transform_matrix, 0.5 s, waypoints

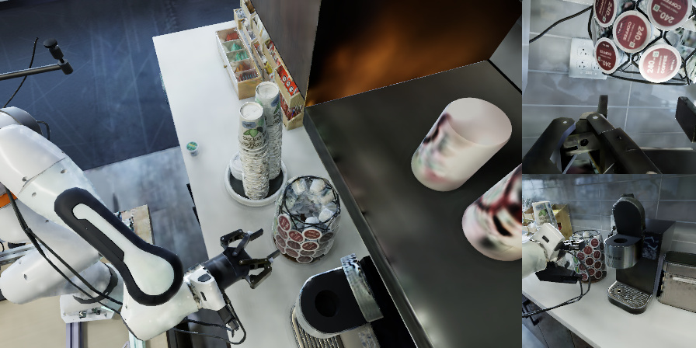R 511 -119 282, 93 32 -18, -34 94 -9, 64. Camera 420 -375 1054, 14 50 -86, 96 -28 -1
matrix: -0.142 -0.336 0.931 0.511 -0.147 0.937 0.316 -0.119 -0.979 -0.092 -0.183 0.282; gripper: 0.064

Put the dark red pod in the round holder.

matrix: -0.024 -0.377 0.926 0.528 -0.156 0.916 0.369 -0.083 -0.988 -0.135 -0.081 0.260
